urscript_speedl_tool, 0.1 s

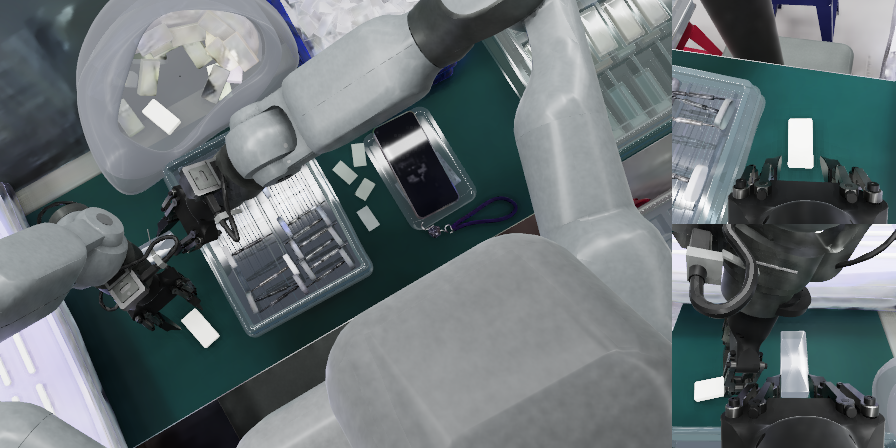R -253 1229 168, -54 78 -32, -51 0 86, 31. L -231 1311 66, 33 91 -27, -74 6 -67, 46. Camera 1336, 0 99 16, 100 0 0

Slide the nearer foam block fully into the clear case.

speedl(in_tool([0.000, 0.000, 0.000, 0.00, 0.00, 0.00]), a=5) # right
rq_move(188) # right
speedl(in_tool([0.004, -0.005, 0.009, 0.06, 0.01, 0.04]), a=5) # left
rq_move(208) # left
